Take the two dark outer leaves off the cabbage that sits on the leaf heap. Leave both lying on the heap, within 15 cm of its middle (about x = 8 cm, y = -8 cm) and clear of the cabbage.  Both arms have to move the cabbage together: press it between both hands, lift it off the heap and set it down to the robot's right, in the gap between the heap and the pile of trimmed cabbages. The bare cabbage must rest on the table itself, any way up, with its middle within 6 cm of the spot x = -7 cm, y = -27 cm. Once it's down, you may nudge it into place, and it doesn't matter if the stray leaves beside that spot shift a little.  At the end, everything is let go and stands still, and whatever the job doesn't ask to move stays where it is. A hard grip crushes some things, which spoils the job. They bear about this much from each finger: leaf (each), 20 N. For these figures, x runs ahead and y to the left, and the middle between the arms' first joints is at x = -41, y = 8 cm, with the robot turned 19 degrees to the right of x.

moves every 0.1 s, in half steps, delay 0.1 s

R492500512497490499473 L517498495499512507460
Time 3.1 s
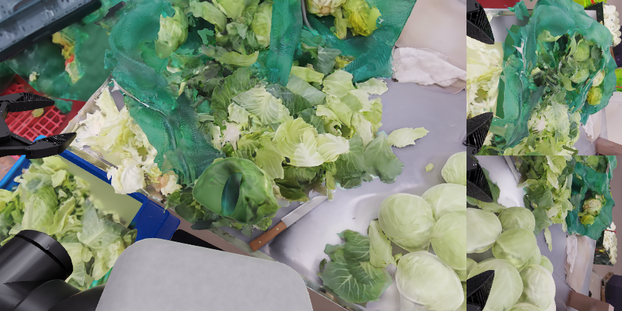C571 R612640232505558581600499494093e560651151 L415642326564559550563498422092e379650236

R484498524494480496474 L537496490496524512460
R466498548487458494478 L574494481493548526460
R453500566482440492491e587432486 L602492474493566535460e417400587
R445500578479430491500e609410497 L617492468491578542470e421370625
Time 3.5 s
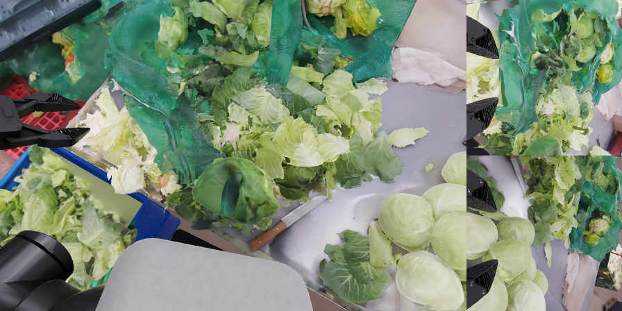C571 R605639242485565575597495524067e571643152 L429640322566570527536502407045e371639248

R443502579475428491500 L614492467491580547480
R441502584474424489500 L615498458500584543491
R441498584476422488500 L609500450508584540500
R443500577480426482500e601336569 L603508435514584535500e518322605
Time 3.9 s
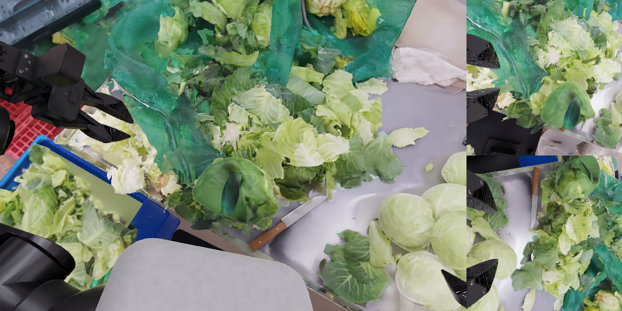C571 R592639259456578545569497573067e593618159 L453640313547588491476503403026e366608273

R444502570482428477500e575270569 L595510431523584530500
R441510552485430469500 L591512427523582530500
R445518539490432463500 L588514430523582532500
R441520535493432462500e479326614 L589518432525584531500
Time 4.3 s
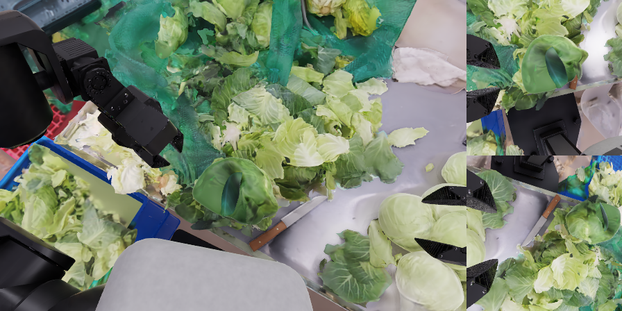C571 R581638271457588519527492596067e604583173 L472641299525596485429508430026e376572288

R440518537495432461500e468368623 L595520430525586529500
R446514532494438464500 L586530446523582519500
R447510534496442469500 L576538465521580509500e629480537
R456508531498454475500 L558538477517564504500e590504531
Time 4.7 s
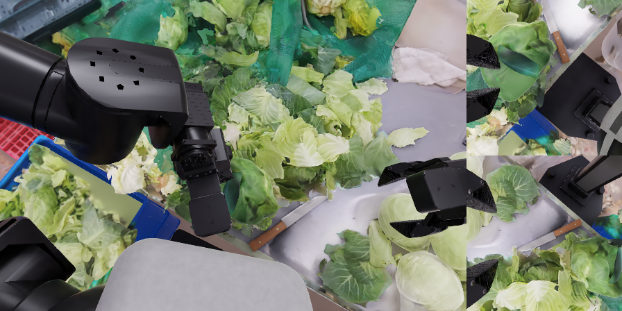C571 R568641278477597500478495597067e599557195 L490645288503600496401502485026e409546296

R465506525500464478500 L546534481512550502500
R477502518501474487500 L532524489507534501500
R484500513501482491500 L519516494504522500500
R494502507500492496500 L509508496504512499500
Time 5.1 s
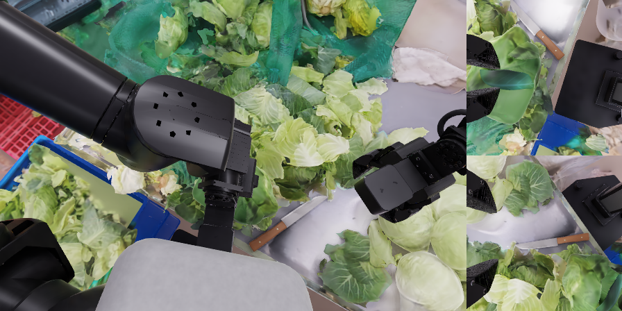C571 R562641283491600496454499589067e593551207 L499651286502600504402501518026e422547300

R496500501e504506505 L503504497
hold
hold
hold
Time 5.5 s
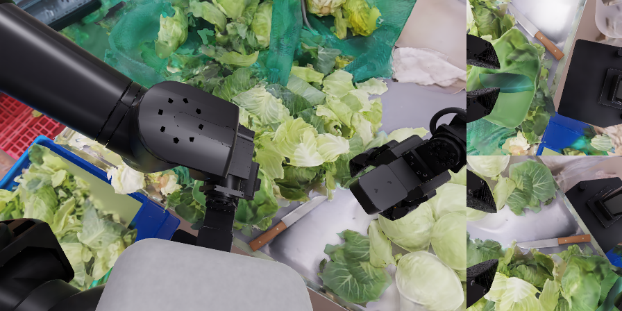C571 R561641283492600496452500588067e593551208 L500652285502600505402501521026e423547300

hold
L500508494496502501500
L500516489492502501500
L503528490492502501500
L501538491494502500500
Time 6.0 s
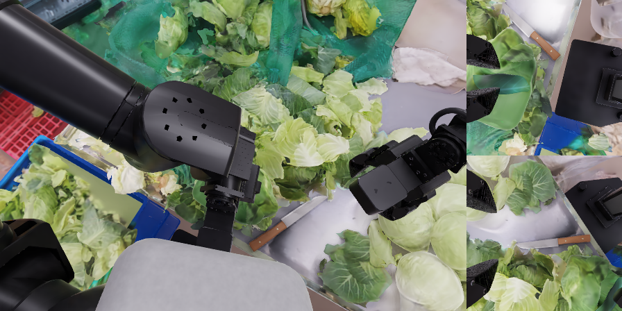C571 R562641283492600496452500588067e593551208 L500654284502600502403502523026e424548301

L498536494
L495530498
L496522500
L496516500
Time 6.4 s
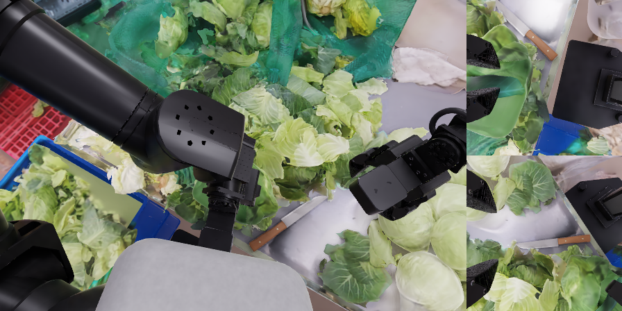C571 R562641283492600496452500588067e593551208 L500660283502600500403502523026e427551303

L497508499
L497504499
hold
hold
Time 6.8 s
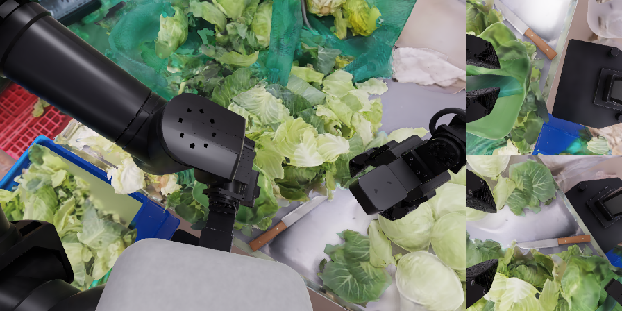C571 R562641283492600496452500588067e593551208 L500661283502600500403502523026e427551304

L498504501
L498506501
L498506501
L500500500
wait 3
L500498500500500500495
L500498500500500500495
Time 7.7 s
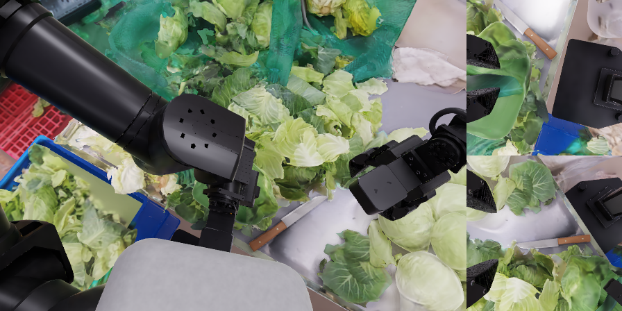C571 R562641283492600496452500588067e593551208 L500662283502600500403502523025e428551304

L500498500500500500490
L501498502500500500490
L503496501500500500490
L501498502502500499492
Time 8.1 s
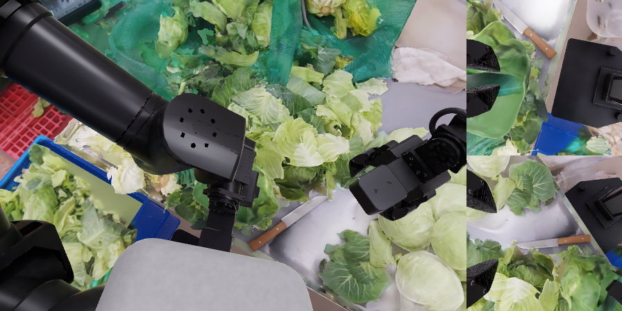C571 R562641283492600496452500588067e593551208 L500661283502600499403502523015e428551304

L501498502502500499494
L500498500500500500495
L500496500500500500495
L500496500500500500495
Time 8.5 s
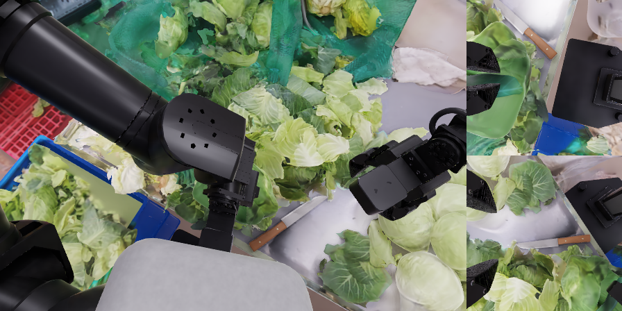C571 R562641283492600496452500588067e593551208 L500661283502600500403502523013e427551304

L501492502500500500505
L501488504
L504478511
L507472519
L512466534
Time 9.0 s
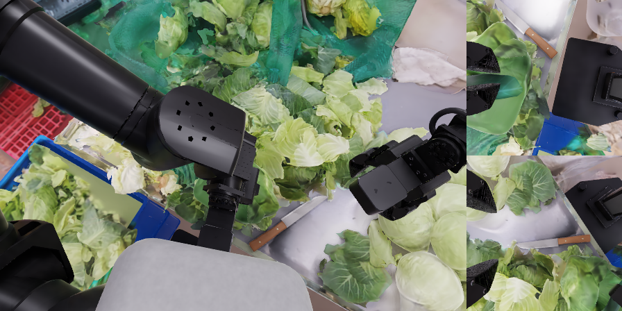C571 R562641283492600496452500588067e593551208 L500659284501600499403501524013e426551303

L514462546
L517466553
L516472556
L512482545
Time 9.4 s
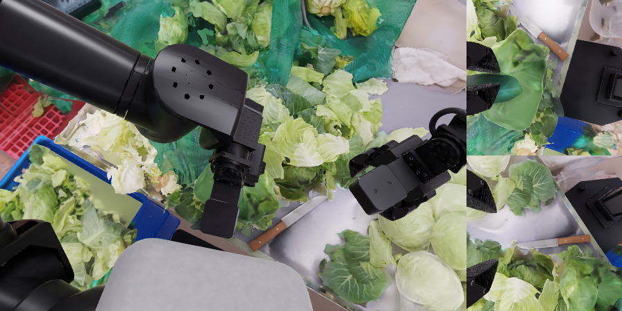C571 R562641283492600496452500588067e593551208 L502652293501600500403501524013e423551303

L508492531
L503498514e495512509
L500500506e494510507
hold
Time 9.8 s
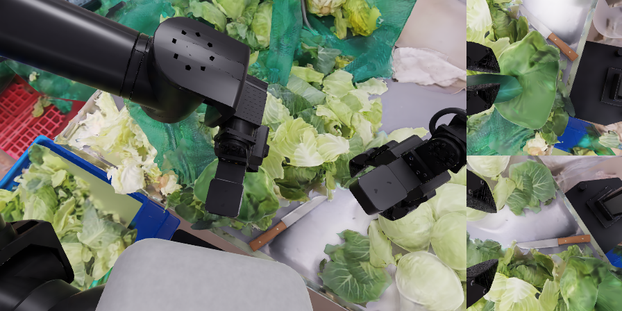C571 R562641283492600496452500588067e593551208 L504650298501600500403501524013e423552304

hold
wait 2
L506500510
L513500521
L528500543500498500500
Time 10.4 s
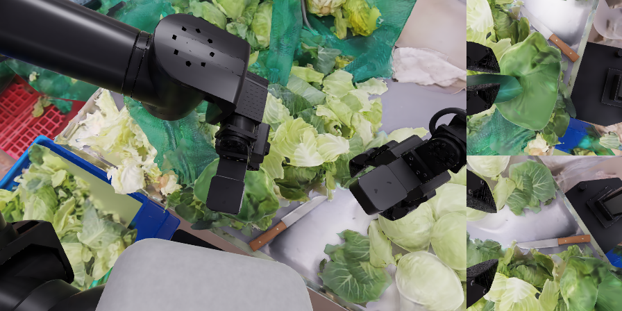C571 R562641283492600496452500588067e593551208 L505650300502600500403502523013e424554305

L542500561502496499500
L554506582504484499500
L561514592506476500500
L561518594507470501500
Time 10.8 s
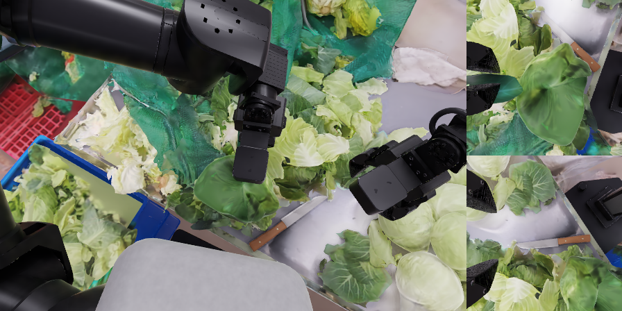C571 R562641283492600496452500588067e593551208 L515650316503600503401502514013e432558307

L561522592508466503500
L555532583507470501500e566548514
L548542571505476502500e560558515
L536554546500486500500
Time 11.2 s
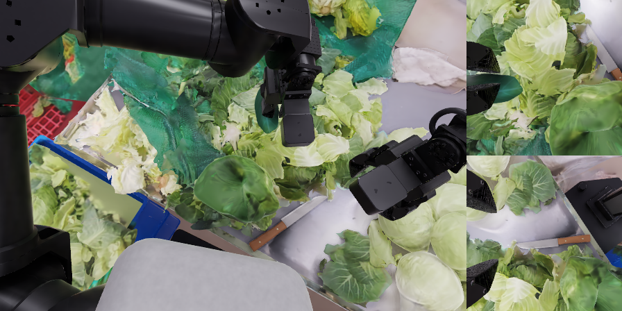C571 R562641283492600496452500588067e593551208 L525655332500600508400500495013e444563309

L527560530
L515556520
L508548514
L506532509
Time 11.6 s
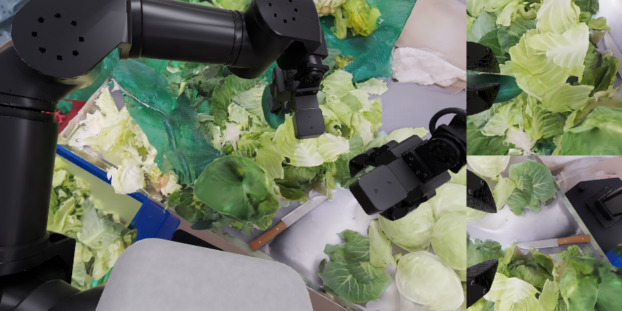C571 R562641283492600496452500588067e593551208 L530666339500600508400501491013e451573311

L502522506e501528508
L501514502503500501525e497522508
L501508497500498500524
L502502495498500501518
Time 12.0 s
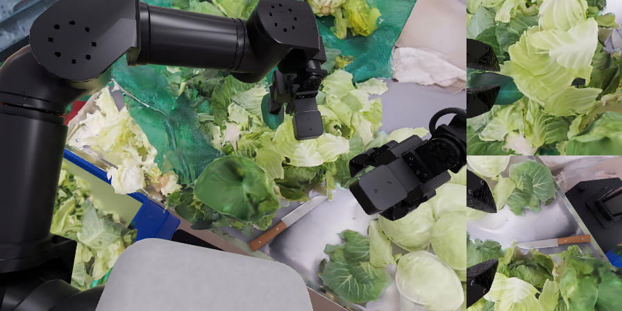C571 R562641283492600496452500588067e593551208 L530669340500600509400500490024e452577312

L501500497500500500507
hold
L501500497
hold
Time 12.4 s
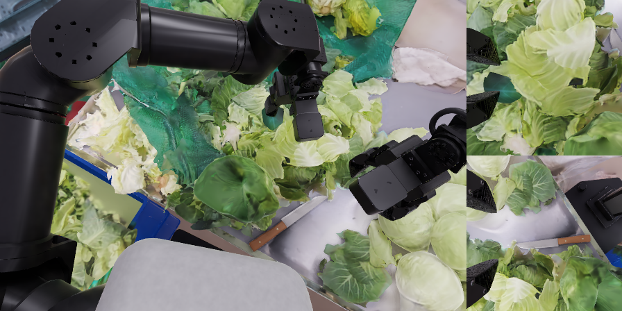C571 R562641283492600496452500588067e593552208 L530669339499600509400500490036e452577312

hold
R481506495506498504500 L499478503
R462512487511494506500 L495458504
R428520471520488513500 L475420503497496497517
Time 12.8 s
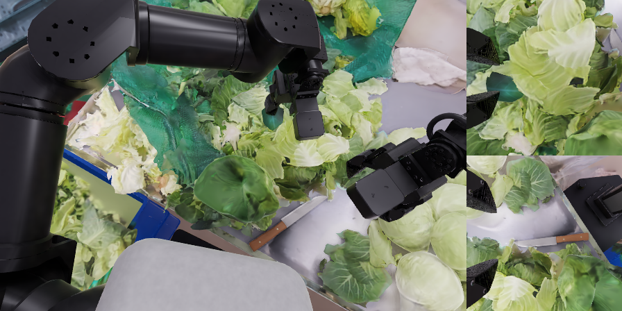C571 R559642283491600499451496587067e594552206 L530667340499600509400500490036e450575312

R403528462529484519500 L457394500492492497517
R389532454532482520500 L415416491484476493512
R388532452533482519500 L378452476477464490505e350488508
R388534457533482519500e526550464 L354476468472458490500e330510501
